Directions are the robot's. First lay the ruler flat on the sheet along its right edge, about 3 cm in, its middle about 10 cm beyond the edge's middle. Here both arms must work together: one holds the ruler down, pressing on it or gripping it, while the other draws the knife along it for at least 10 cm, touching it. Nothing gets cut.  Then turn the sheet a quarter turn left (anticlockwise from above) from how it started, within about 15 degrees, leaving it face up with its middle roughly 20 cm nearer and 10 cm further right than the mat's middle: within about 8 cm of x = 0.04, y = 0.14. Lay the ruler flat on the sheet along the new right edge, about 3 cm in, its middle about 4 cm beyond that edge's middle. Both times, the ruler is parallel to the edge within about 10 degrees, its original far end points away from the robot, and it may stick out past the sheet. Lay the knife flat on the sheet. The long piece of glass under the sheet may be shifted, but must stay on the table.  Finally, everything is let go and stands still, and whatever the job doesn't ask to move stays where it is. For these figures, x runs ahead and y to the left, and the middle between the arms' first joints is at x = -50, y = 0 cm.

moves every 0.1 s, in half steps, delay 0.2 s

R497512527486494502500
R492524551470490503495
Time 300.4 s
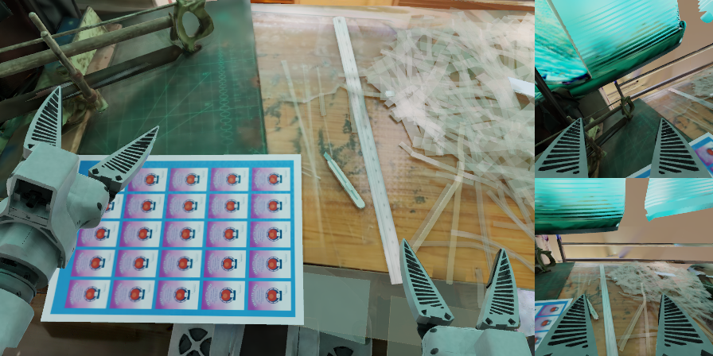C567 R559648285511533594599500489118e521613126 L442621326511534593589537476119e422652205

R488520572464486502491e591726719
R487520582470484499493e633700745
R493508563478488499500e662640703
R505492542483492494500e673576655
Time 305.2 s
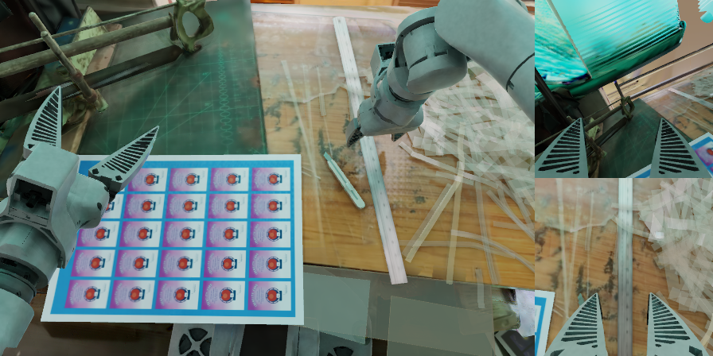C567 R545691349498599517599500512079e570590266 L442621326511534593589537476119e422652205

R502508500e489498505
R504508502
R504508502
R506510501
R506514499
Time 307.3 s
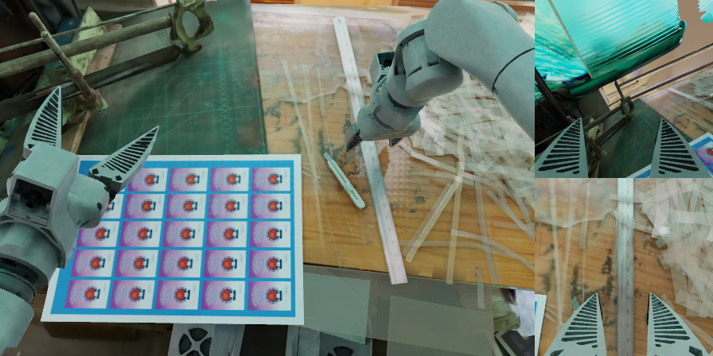C567 R545698349497599515599501512079e568590267 L442621326511534593589537476119e422652205

R498502504
R500504502
R502506502
R504508500
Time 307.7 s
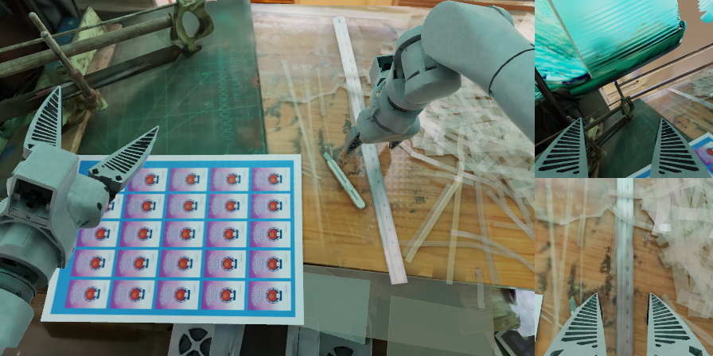C567 R545699349497599515599501512079e568589267 L442621326511534593589537476119e422652205

R504512498
R504512498
R504512498
R506512497
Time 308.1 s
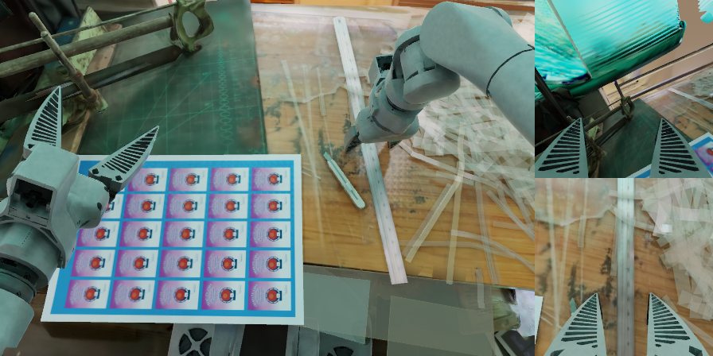C567 R544699350497599515599502512079e568590267 L442621326511534593589537476119e422652205

R506512497
R506510497
R500500500
hold
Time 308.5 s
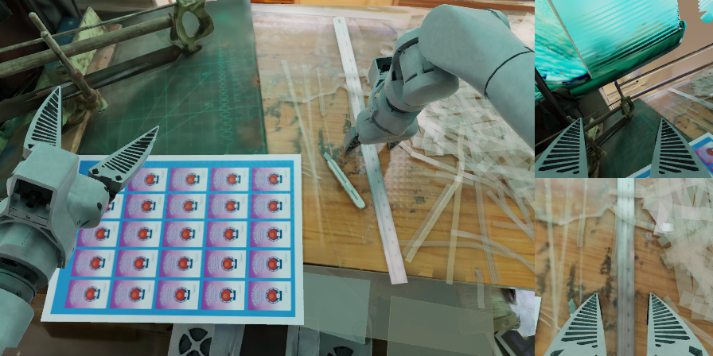C567 R544700350497599515599502512079e567590267 L442621326511534593589537476119e422652205

hold
hold
R504502498500500500460
R502502498500500500460
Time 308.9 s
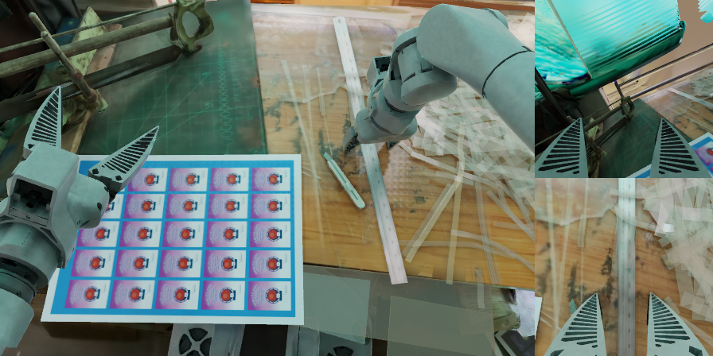C567 R544700350497599515599501512079e567590268 L442621326511534593589537476119e422652205

R496502498500500502460
R492498497498500502464
R496498498500500502473
R498498498500500502474
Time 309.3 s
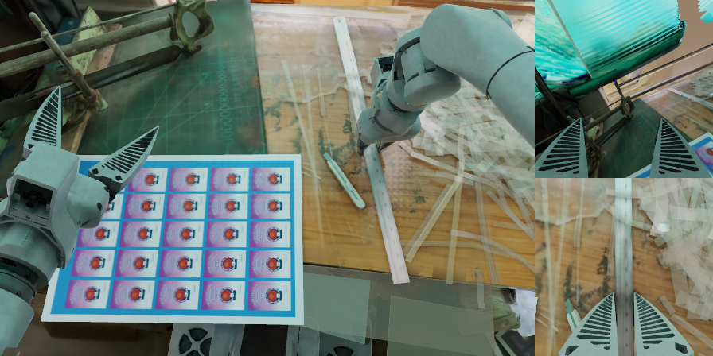C567 R546700350497599516599501512028e568590267 L442621326511534593589537476119e422652205

R498498500500500502474
hold
hold
hold
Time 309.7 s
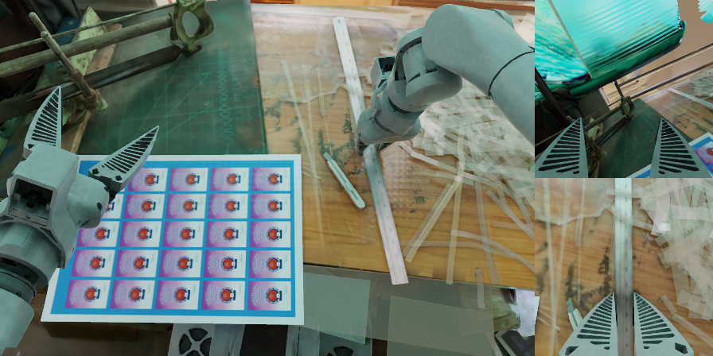C567 R545700350497599515599502511027e569589267 L442621326511534593589537476119e422652205

hold
R491468495
R485438490
R465450480500502500490
R452478469500504498490
R441494462502506500490
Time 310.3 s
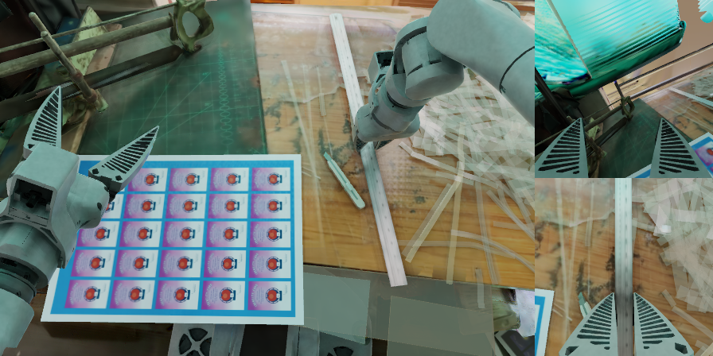C567 R541692347496599515599502511027e572587266 L442621326511534593589537476119e422652205

R442494464502506500490
R441496462
R439498463502506500490
R463498478
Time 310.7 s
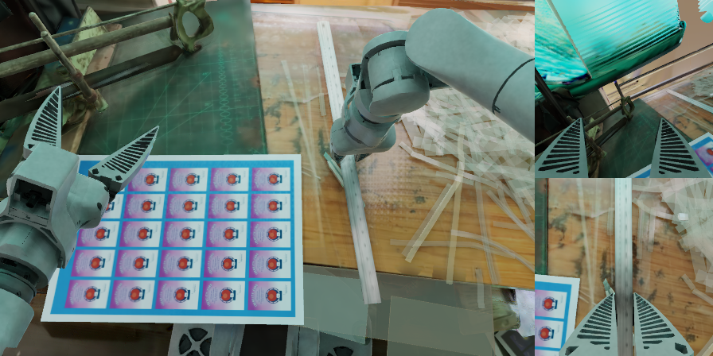C567 R531692339497599515600501508027e576586264 L442621326511534593589537476119e422652205

R463500476
R452502467500504500490e498476504
R437502457500506502490e495470509
R462494482
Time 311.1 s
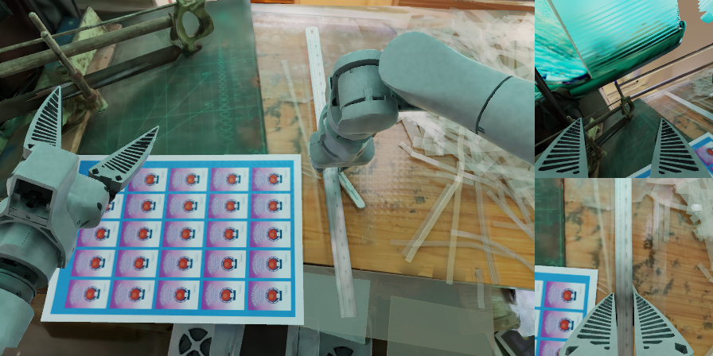C567 R520693331498599515600501505027e577585264 L442621326511534593589537476119e422652205

R462494480
R456502467500504498490e483480512
R447504460498506498490e480474514
R462496480
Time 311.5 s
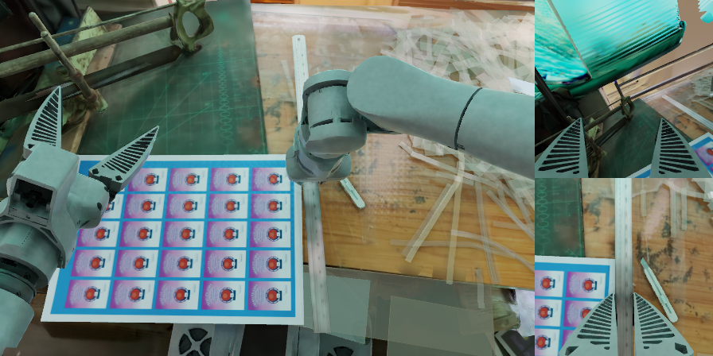C567 R512692327498599516600502503027e576582265 L442621326511534593589537476119e422652205

R472502483
R478510480500502500490
R477512478e485480508
R482512480e483476510
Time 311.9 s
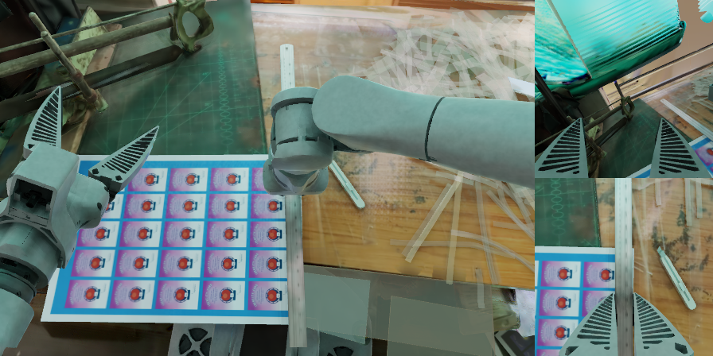C567 R504692322498599516600502501027e573579267 L442621326511534593589537476119e422652205

R483500494502502500490
R487502495
R493506491
R495508491e489488505
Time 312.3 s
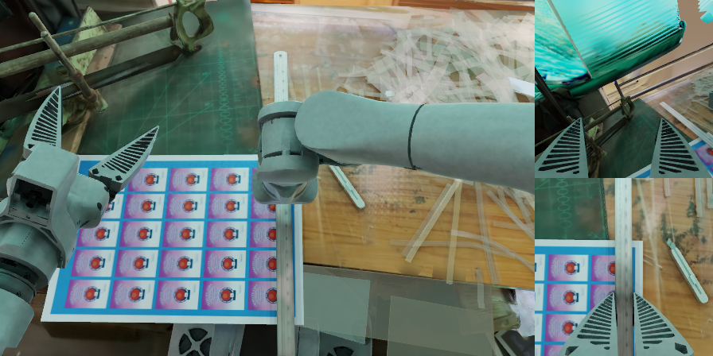C567 R500694319497599516600502500027e570576268 L442621326511534593589537476119e422652205

R495508489e487486506
R494502497
R494502497500502498490
R497504494
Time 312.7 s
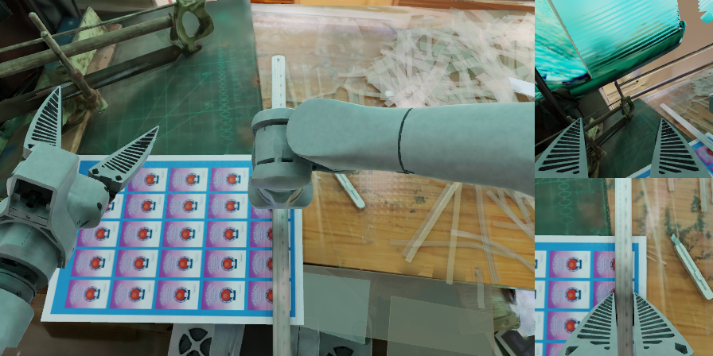C567 R498695318498599516600502500027e569575269 L442621326511534593589537476119e422652205

R502504498
R504502498
R504502498
R504502498
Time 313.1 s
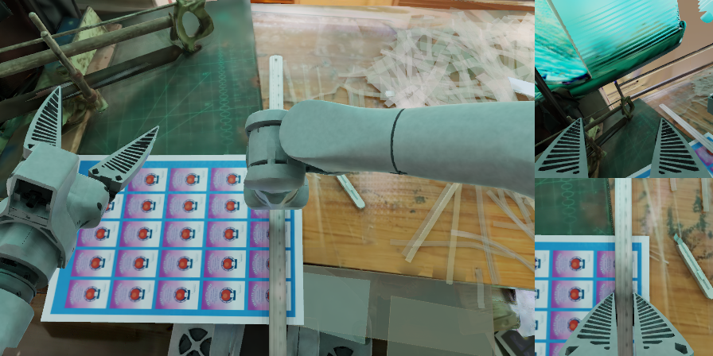C567 R498695317499599515600501499027e568575270 L442621326511534593589537476119e421652205

R504504498
R504502500
R504502498
R504502498
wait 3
R500504502 L506510503498506498500
R502506504 L513520505496514498500
R503506506500502500490 L515526504494516499500e505500477
R500504504 L510518503494512501500e530502477
R498506502 L516522502494512499500
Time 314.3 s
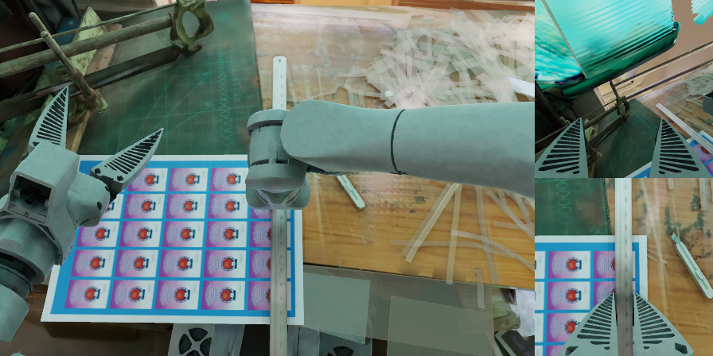C567 R499696318499599515600501498027e568575270 L443624327518536591588536469119e419652204

R498508502 L517524504494514499500
R498508504 L519526506494516499500
R498506504e494494503 L513518507496512498500
R498504504e494492503 L513516507496514498495
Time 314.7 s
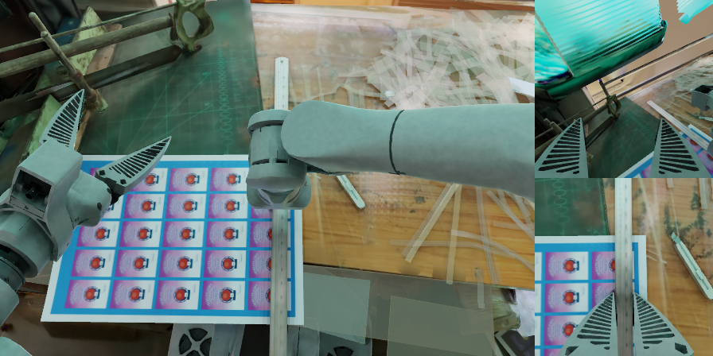C567 R499697318499599515600501497027e567576270 L447629327527540587585533459119e419652202

R497500506 L517520506496516498495e449494510
R497500506 L515524506494516501500
R498500504 L509520505494510501500
R498500502 L511518505496512498500
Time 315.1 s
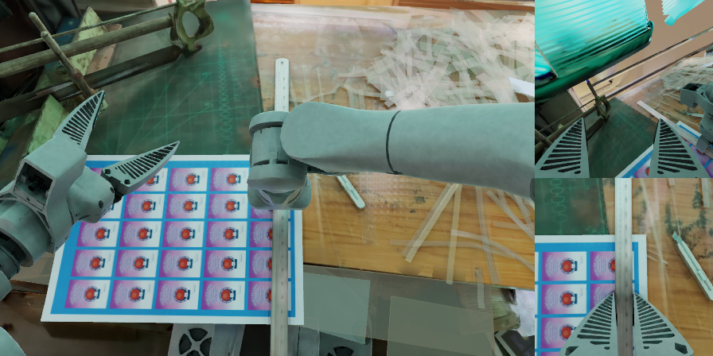C567 R499698318499599515600501498027e567576270 L449632328535542584581531450114e414651203

R498502502 L515522506494514499500e457490507
R496502502 L517526506494516499500e449486514
R496502502 L507520507496512500500
R498502502502500500518 L507520505496512500500
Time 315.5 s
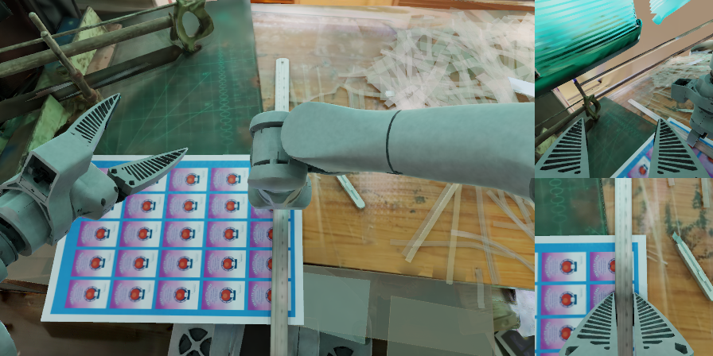C567 R499698318499599515600501498027e566576270 L452637329543545578576528442114e408650204

R498500500502500500518 L515520506494514501500
R498500500502500500517 L517524508494516499500e456484521
R498500502500500500505 L511516507496512500500e453482513
R500488502 L503518506496510502494
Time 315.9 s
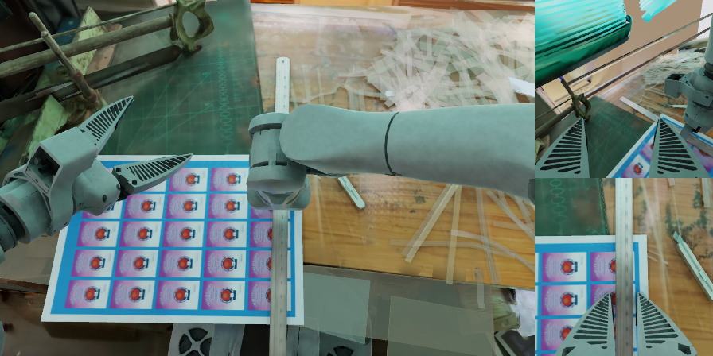C567 R499698318499599516600501497041e566576270 L455641330551548572571524434114e402648206

R500476500 L509516505496512500494
R498466500 L511518507496512498500e468484516
R496462502 L513516507496512498500e460478517
R496468502 L503516506496508502500
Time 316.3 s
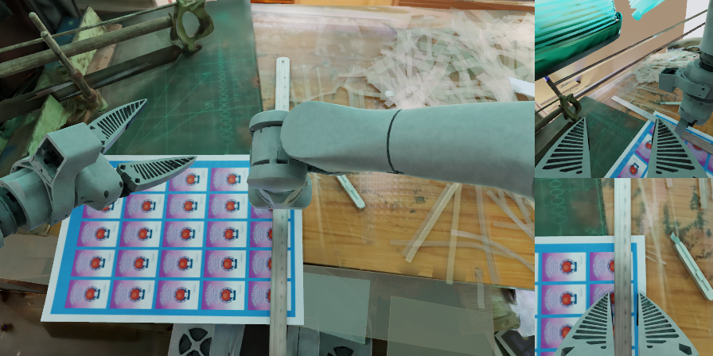C567 R499696318500599515600501497043e567574270 L458645331558550565564521426108e395645209

R505474507506494501500 L505514506496510502500
R514476513510490501500 L511516505496512500500
R522478516510488501500 L513518507496514498500e462474520
R524478515510490501500 L513518507494514499500e456468523
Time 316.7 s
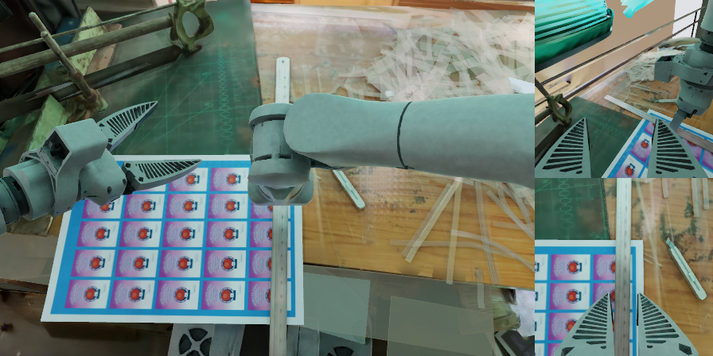C567 R500691319499598518600501502043e569571269 L459649332562552559559519421108e390642212

R515484510506494499500 L499514508496508502500
R515490510508492501500 L505510507498508502500
R522494516510488501500e523476487 L513514505496512500500e470474522
R526494515512488503500e526474485 L515518504494514499500e463466526
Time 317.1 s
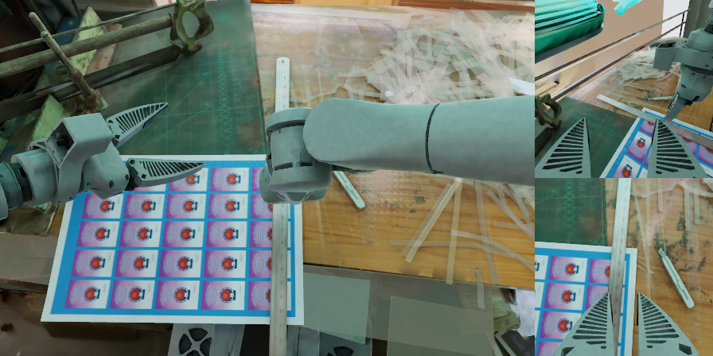C567 R504689321498597523600501507043e574568267 L461652332566554553554516417108e385639215

R523488522514488502500 L505520509496514500500
R524490517512488503500 L509520509496514500495
R524490517512488503500 L513518507494514501495
R526492517512488503500 L513516507494514501500e470462534
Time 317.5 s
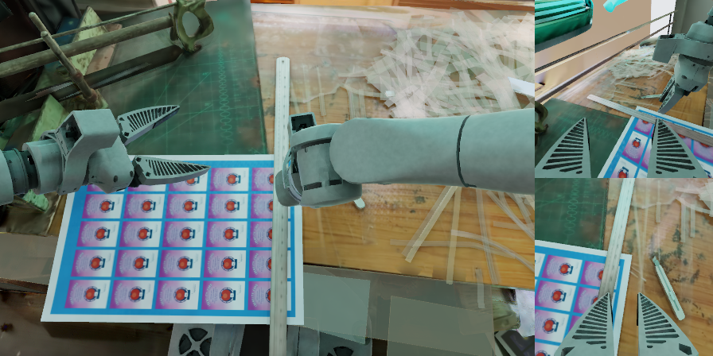C567 R509689323495595530599501516043e579565264 L463656333571555544546512412107e380634220

R524492517511488505500 L511514509496514500500e465456532
R524492517511488505500 L501520512496512502500
R526492515510488503500 L507518511496512500500
R526492513511488505500 L511516509496514498500e484464538
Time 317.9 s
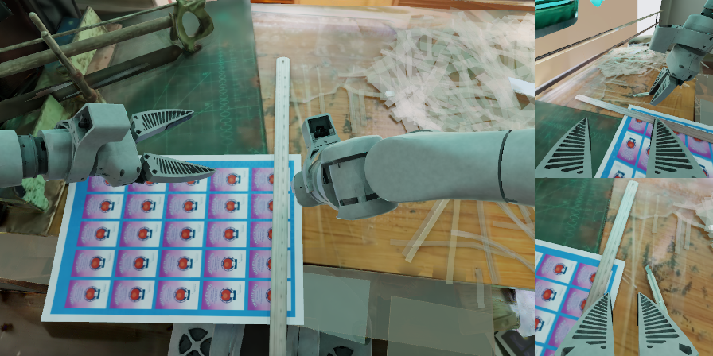C567 R514689327490592537597501526043e585564259 L466661334574557535537508407103e376628226

R524490515513488505500 L511514509496514498500e480456540
R515492510508494503500 L497506512498506502500
R511492511506496503500 L501504512498506502500
R514492515509492505500 L509510505498508500500
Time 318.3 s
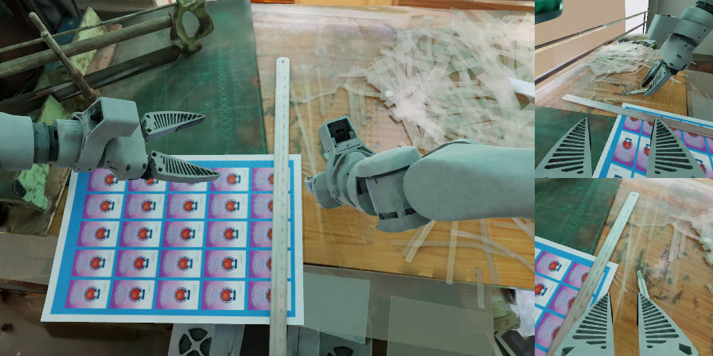C567 R520688329485590542594500534043e591564254 L469665334578558526529504404103e374622233

R518492514509490505500 L507508507498510498500e490462533
R515492512508492503500 L507508507498510498500e486456536
R514492513506494503500 L496506517498506502500
R511492511506494503500 L500504514498506502500
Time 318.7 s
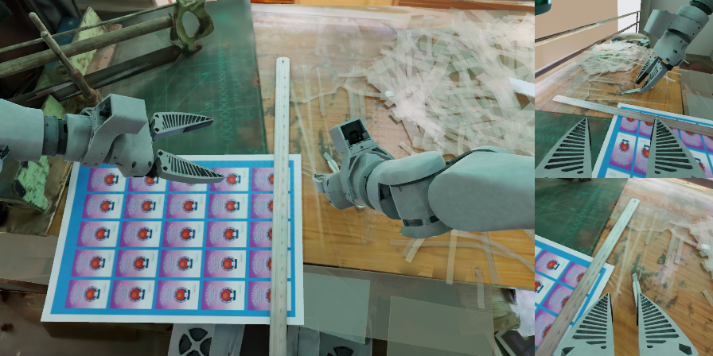C567 R523688330480587545592501540043e595564250 L471668334579558519523500403103e374619238

R512496513506496503500e516512482 L503498508
R507500511504496504500e512516485 L501494506e489472509
R503506506 Le485468506
R502506504502498502500 L493496507
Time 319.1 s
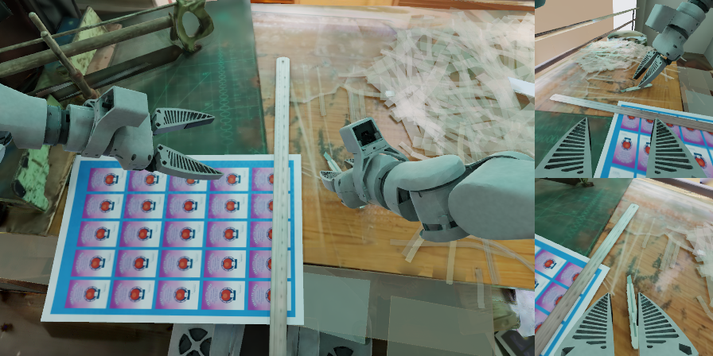C567 R526688332477585547590500543043e598565247 L472669335579559515520499402103e373615243

R499502506504496504500 L496496504
R501502506
R504504504 Le490478503
R502504504502498502500 Le488474503
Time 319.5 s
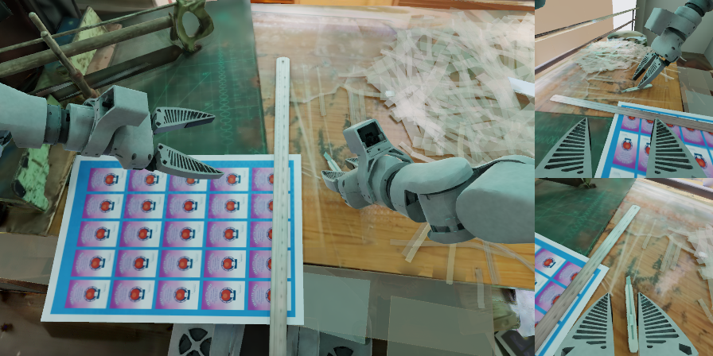C567 R527689333475584548589501546043e599567245 L471669336579559515520499402103e372611244

R500504504 L494496505
R502504502
R500502502502498502500
R500502502
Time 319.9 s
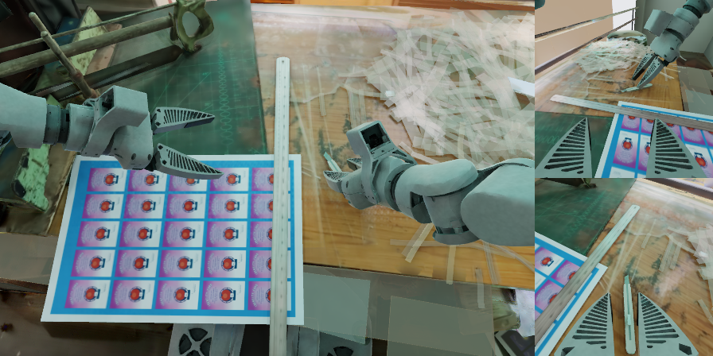C567 R527690333474583548588501547043e599568245 L471669336579559515519500402103e371609244

R500502504 Le492480503
R502502504502498502500 Le492478503
R500504504 L494498505
R502504502
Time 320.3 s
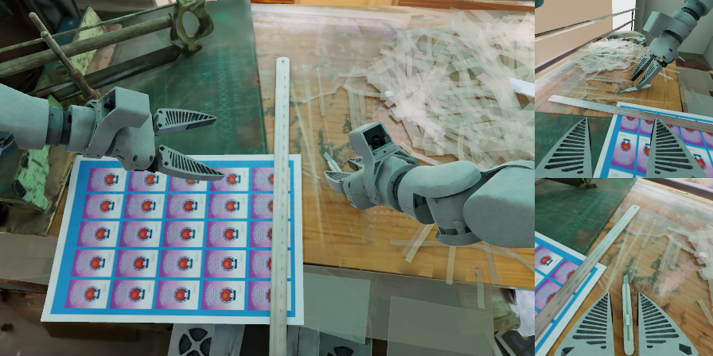C567 R528691334473583549588501548043e600568244 L471669336579559515519500402103e370607244

R500502502
R500502502502498502500
R500502504
Le494486503
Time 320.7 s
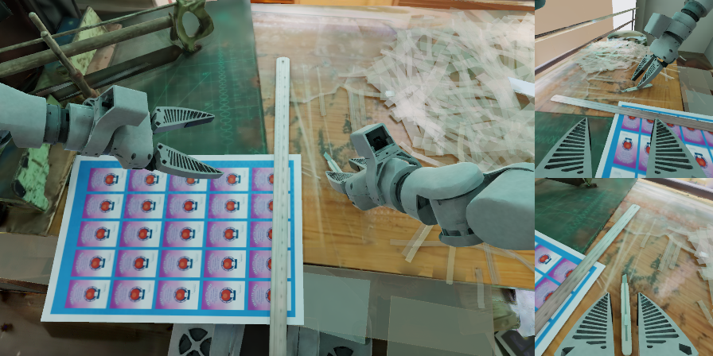C567 R529692334472583549587501549043e600569244 L471669336579559515519500402103e370606245

Le496488502
L496498502
hold
L502504498
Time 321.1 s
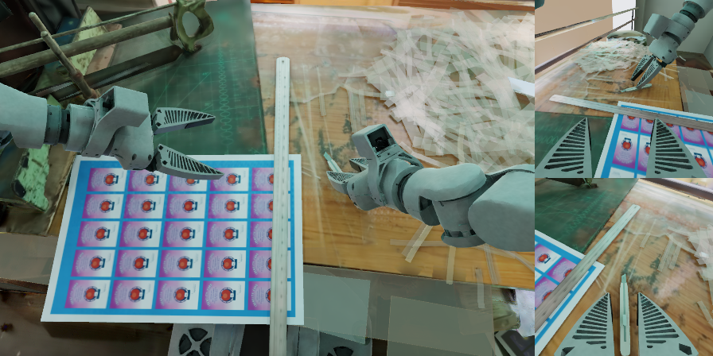C567 R529692334472582549587501549043e600569244 L471669336579559515519500402103e369605245

L500504498
hold
hold
hold
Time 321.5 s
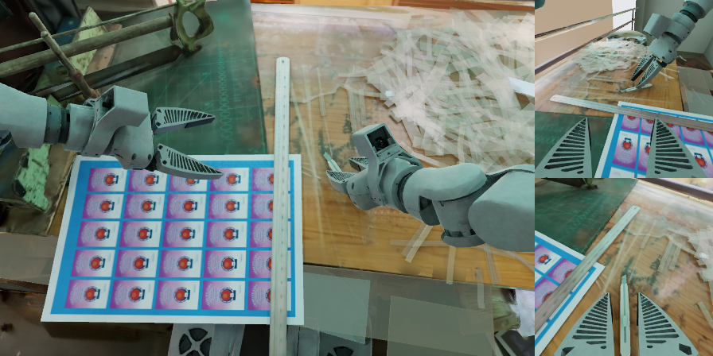C567 R529692334471582550587501549043e600569244 L471669336579559515519500402103e370605245

hold
R500508500 L510506497500502498500
R498516502 L519512494502504498500
R498520504502498500500 L525516491502506498500
R496518504 L525518493502506498500
R498516504 L525516493500506498500
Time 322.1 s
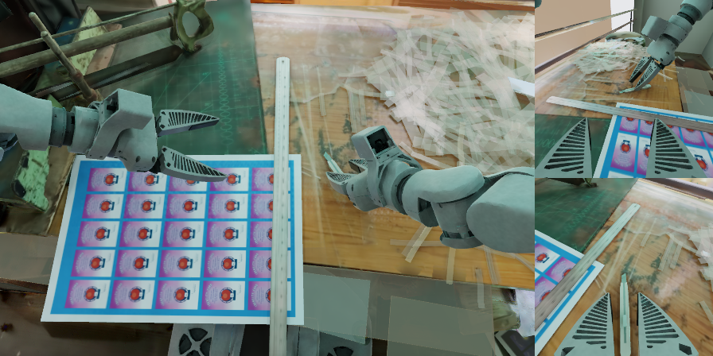C567 R529694334471582550587501549043e600570244 L473670335580558514518500402103e370606246

R498514502 L523516491500506498500
R498510504 L523514493502506498500
R496506504 L523516491502506498500e510502515
R496502504 L525516491500508500500e512500517
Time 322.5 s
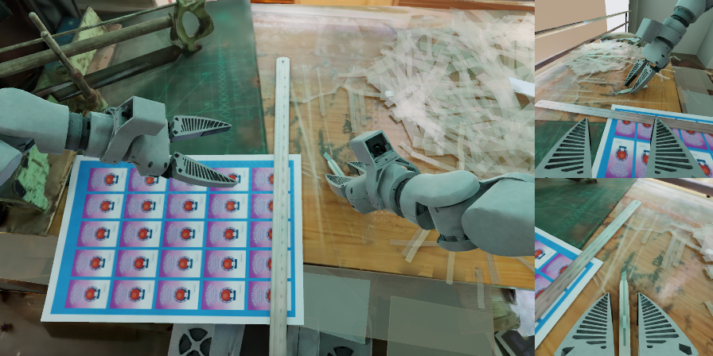C567 R529698334471582550587501550043e599572245 L479674333582557511514500401103e373609248

R494498505 L522512498502506500500
R497496506502498500460 L524512497502506498500
R497496506502498500460 L525516491500506498500
R496496504500500500475 L525516493500506498500
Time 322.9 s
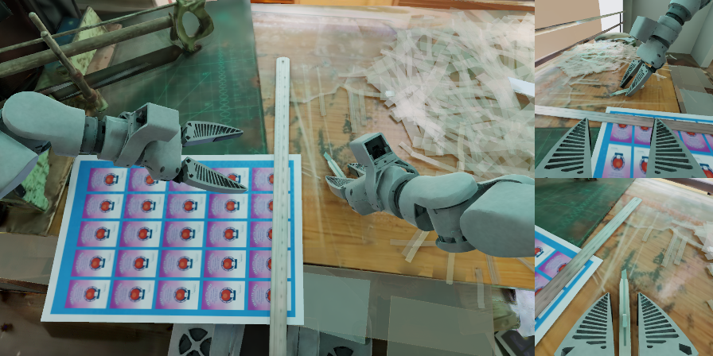C567 R529699334471582550587500550034e599573245 L483677332583556508510500400103e375610250

R496496504500500500487 L525516493502506498500
R498496504500500500487 L523518493502506498500
R500498502500500500487 L523518491500506498500e514500517
R498486500 L517514494e510496515
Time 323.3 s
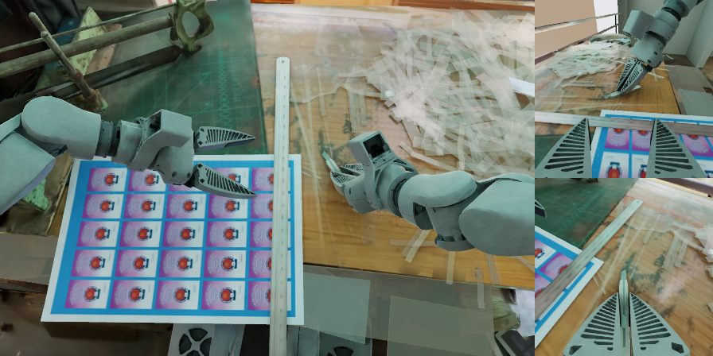C567 R528698335471582550586500550014e599573245 L488680330584555505506500400103e378612252

R498474500498502500490 L510502503502502500500
R498466502 L508504501
R498464504 L512508497500504500500
R500470504 L510508497
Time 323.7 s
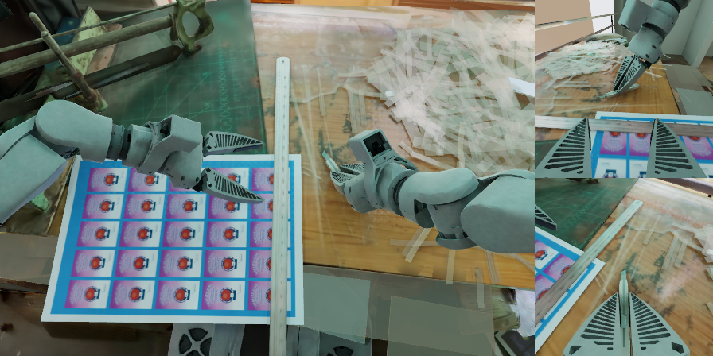C567 R528696334471582549587501550014e599571245 L491683329584554503503500400103e380612254

R492476501494506497490 L510508499
R483480496487510493490 L512512497502502500500
R475480495485510492490e473488531 L512514497502504498500
R481486496489508493490e479496525 L510512497e507494511
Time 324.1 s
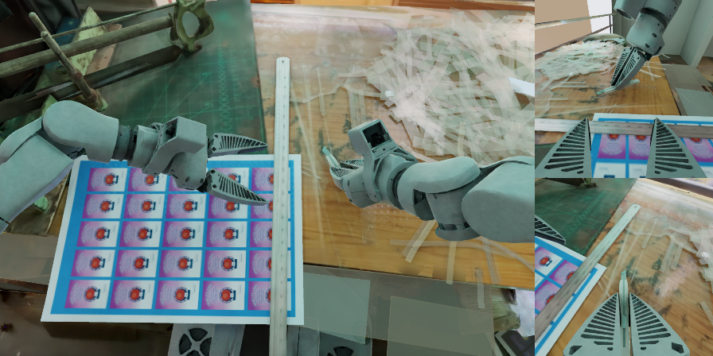C567 R527691334473584547588502547014e599568246 L493684328584554501502499400103e381613255

R483498490485508496490 L510512497e506492513
R478500486483510496490 L508506503
R475496493483510494490 L510510501500502500500
R485500494487506495490 L510508499
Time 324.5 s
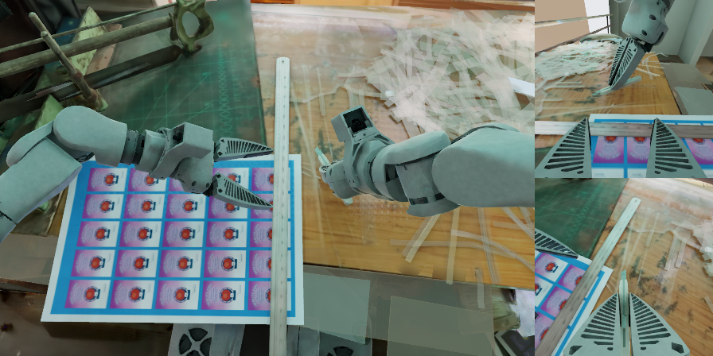C567 R522688333479589540592504540014e593566252 L495687327585553500500500400103e383613257

R487498493489506495490 L508508499
R485498492488508497490 L508510497
R481498494488508497490 L508514497
R485500494490508497490 L508514497
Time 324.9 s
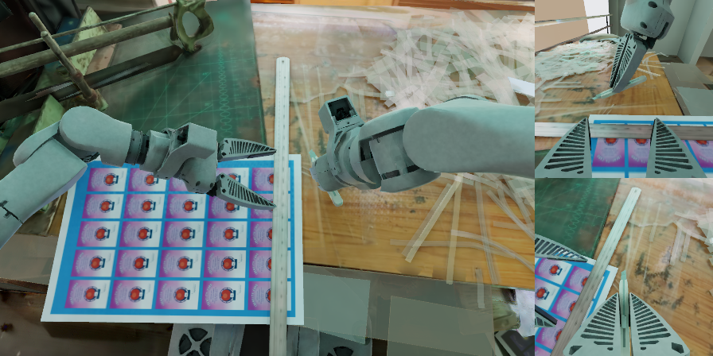C567 R517687332483593532594505533014e587564258 L497689327585553499499499400103e384614258

R487500493492506497490 L508512497
R489502495492504497490 L506510497
R490506497494504499490 L504510500e505494509
R490506497496502498490 L502510500500502500500e505494509
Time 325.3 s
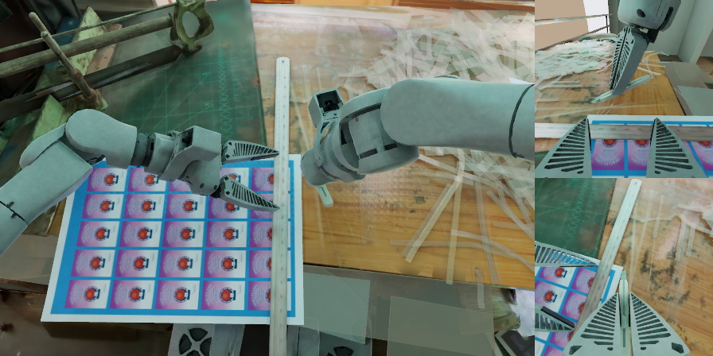C567 R515687331486595527596506529014e582564261 L498690327585553499499500400103e385614258

R491506495496502498490 L499500506
R492506497496502498490 L502500502
R494506497496504498490 L506502497
R494506497 L504504498
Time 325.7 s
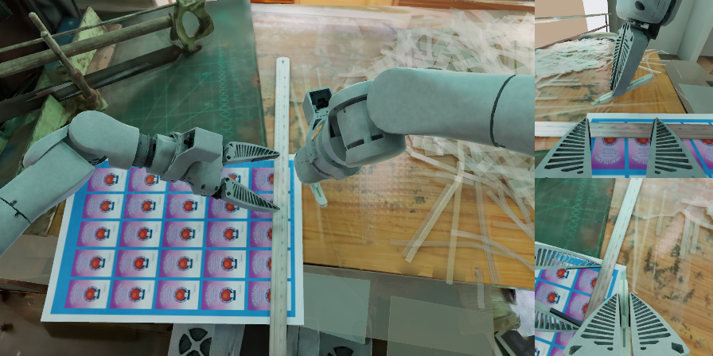C567 R513687330487596524596506527014e579564263 L498692328585553499499500400103e386614259

R494504497496502500490 L502504498
R494504497 L502504498
R494504497 L502504498
R493504495496502500490 L502504498
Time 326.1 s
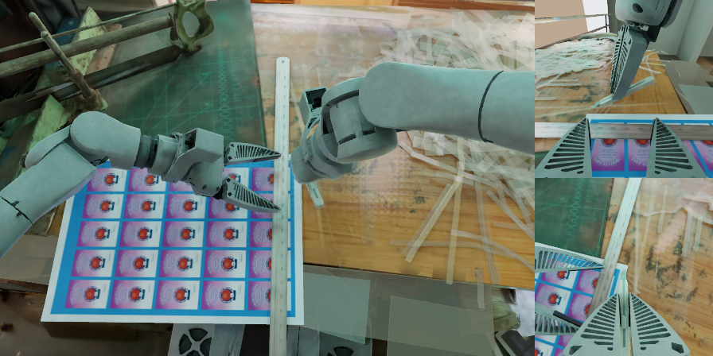C567 R512688330488597522597506525014e578565265 L499692327585552499499499400103e386614259

R494502497 L502506498
R496504498 L502506498
R496504496498502498490e494514505 L502506500
R496504496 L502506500e501492506
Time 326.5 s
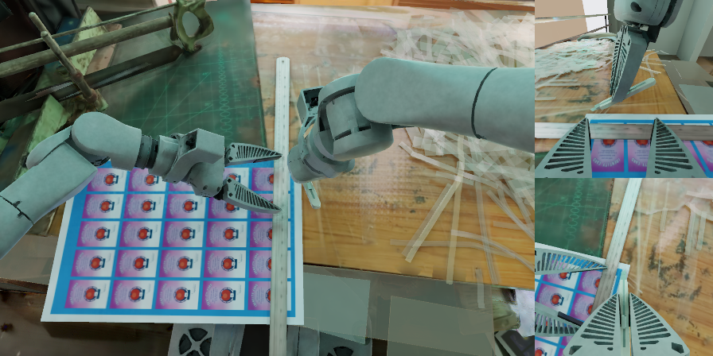C567 R511688330487597521597507524014e576566265 L499692327585552499499499400103e387614260

R497506494496502498490 L502504500e501492506
R500504496 L499496506
R500504498 L498498504
R500506498 L500502502
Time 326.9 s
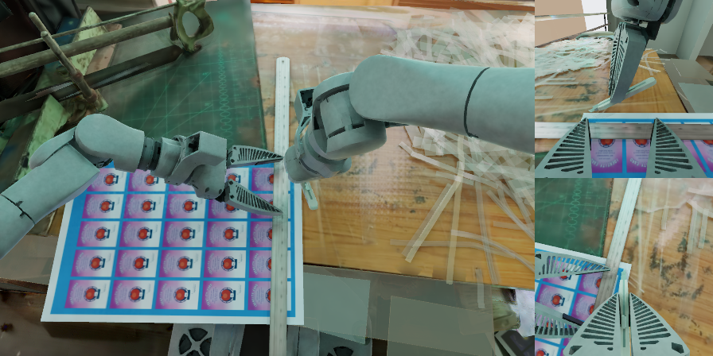C567 R510689330488597520597507522014e576567266 L499694327585553498498499400103e387614260

R500506498 L500502502
R500504500
hold
hold
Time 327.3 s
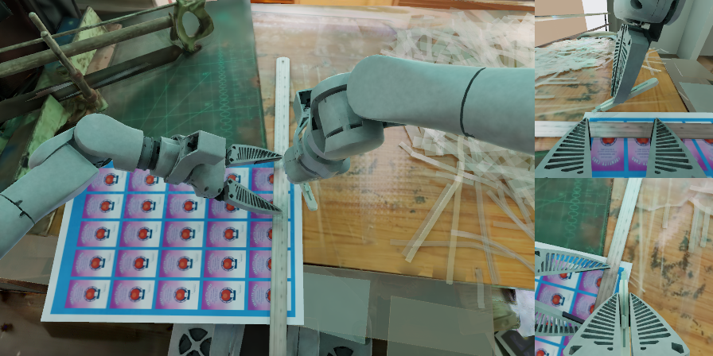C567 R509690329489597519597507522014e575568266 L499694327585553499499500400103e387614260

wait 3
L500504500
L500506500
L500506498
L500506498
L500508498
